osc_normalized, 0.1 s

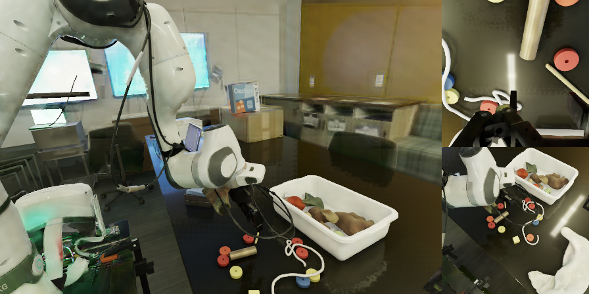R 567 82 102, 29 -6 -96, 3 100 -5, 60. Camera 261 -432 555, 36 88 -30, 92 -40 -7

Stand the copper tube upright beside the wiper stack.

[-0.069, -0.006, -0.023, 0.008, -0.009, -0.016, -0.36]
